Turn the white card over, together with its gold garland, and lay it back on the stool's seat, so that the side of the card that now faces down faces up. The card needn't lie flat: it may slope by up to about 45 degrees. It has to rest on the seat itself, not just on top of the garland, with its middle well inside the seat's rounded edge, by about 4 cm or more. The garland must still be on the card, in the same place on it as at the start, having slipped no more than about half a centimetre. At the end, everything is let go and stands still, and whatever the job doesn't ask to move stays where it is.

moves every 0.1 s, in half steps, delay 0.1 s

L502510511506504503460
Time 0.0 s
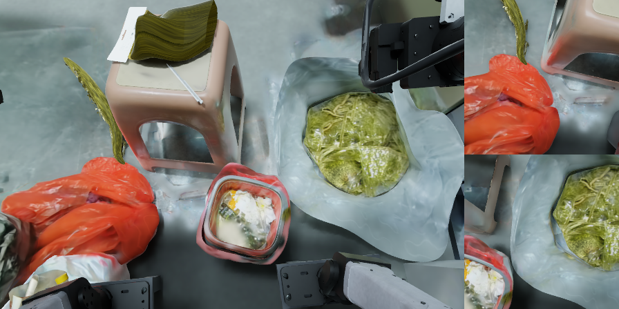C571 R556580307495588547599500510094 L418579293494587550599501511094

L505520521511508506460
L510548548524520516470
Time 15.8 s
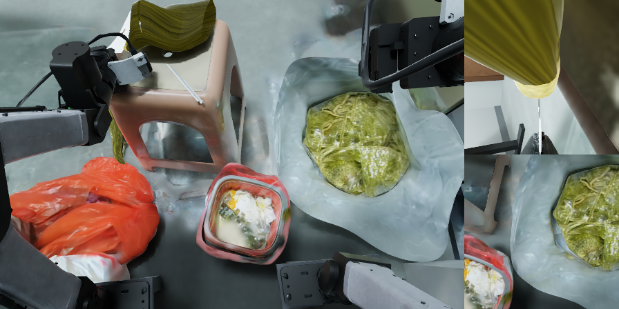C571 R556580307495588547599500510094 L431633358487537592515593465002

L496494499
L496490499504498501499
L496474499512494490499
L496460497520492479499
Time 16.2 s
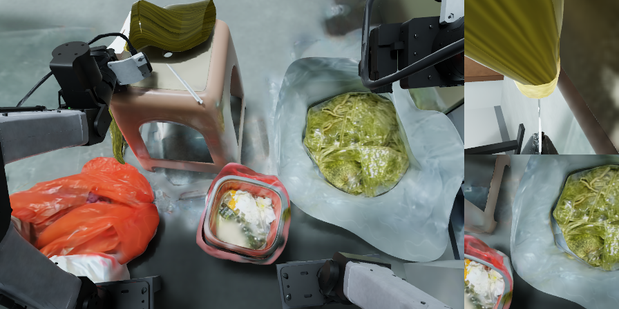C571 R556580307495588547599500510094 L431632358487535593516593467002

L494450489526490464499
L493444479528488452499
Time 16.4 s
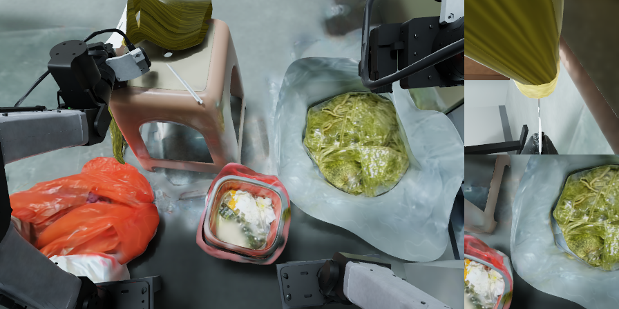C571 R556580307495588547599500510094 L431628359487529595523594475002

L495448471524488449499
L495454471522490449499
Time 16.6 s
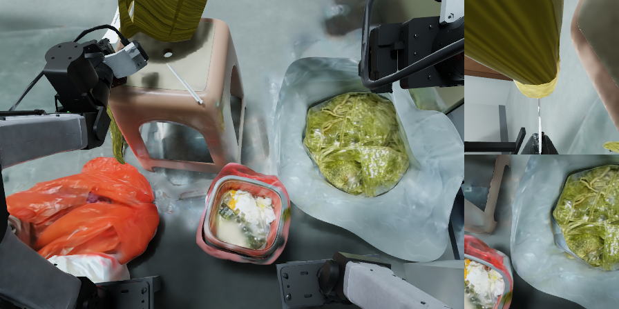C571 R556580307495588547599500510094 L432623358488523597534592482002

L494472477514492464499
L493490483506496477499
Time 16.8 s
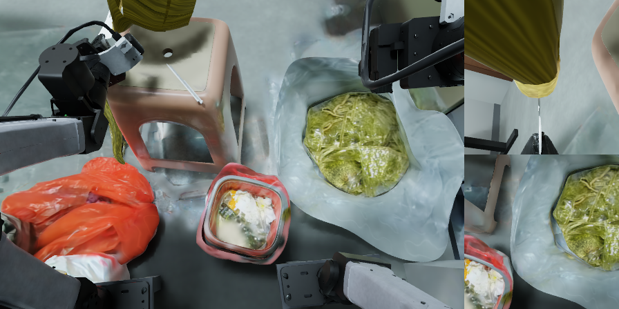C571 R556580307495588547599500510094 L432620357488519598544589488002

L492500485502496488499
L492500487501498494499
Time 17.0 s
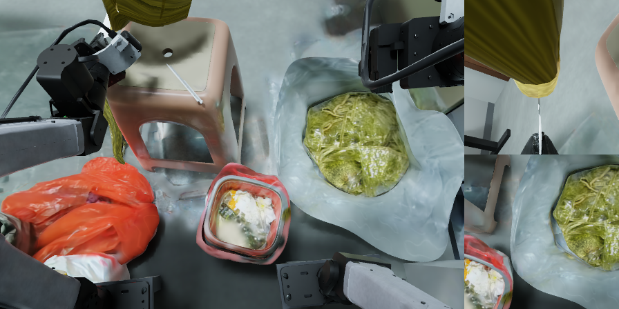C571 R556580307495588547599500510094 L432620356489519598547587489002

L492498487
L492496489
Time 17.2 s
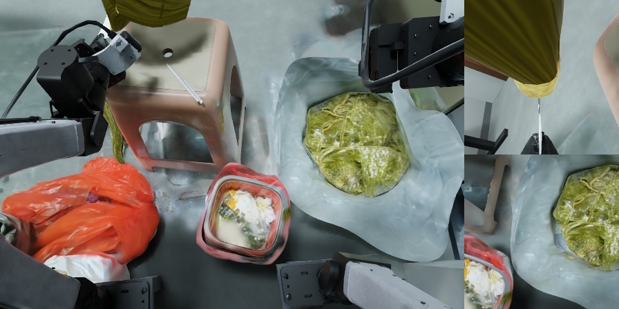C571 R556580307495588547599500510094 L432620356489519598548587489002

L491496491
L495496495
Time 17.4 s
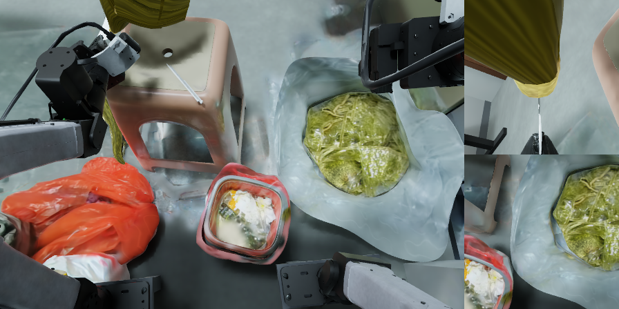C571 R556580307495588547599500510094 L431620355488519598549587489002

L498500498
L500502498
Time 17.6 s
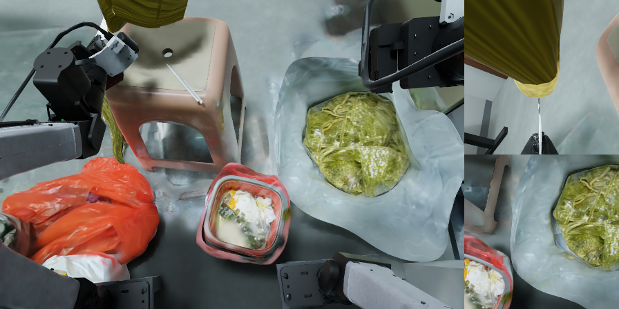C571 R556580307495588547599500510094 L431620355488518598549587490002

hold
L509500495498502488499
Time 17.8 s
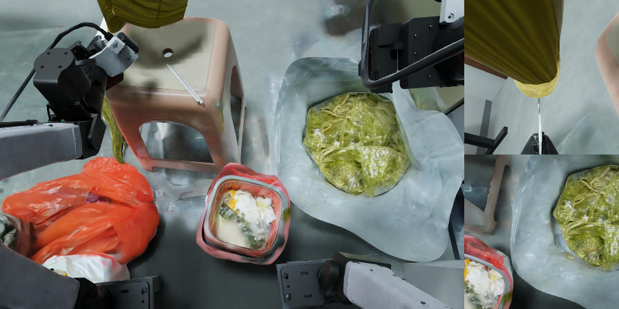C571 R556580307495588547599500510094 L431620355488519598549586489002

L517500493494502475499
L540500480489506445499
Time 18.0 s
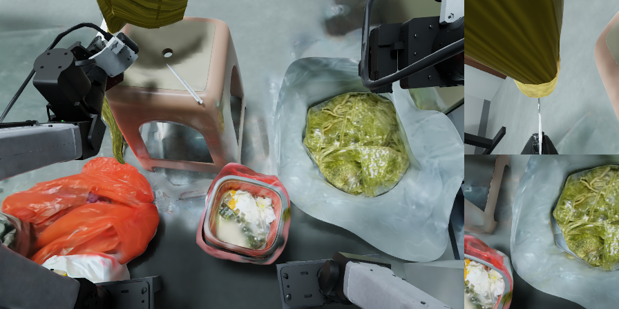C571 R556580307495588547599500510094 L431620354489520597552584488002

L562500469484508422499
L588498459481510402499
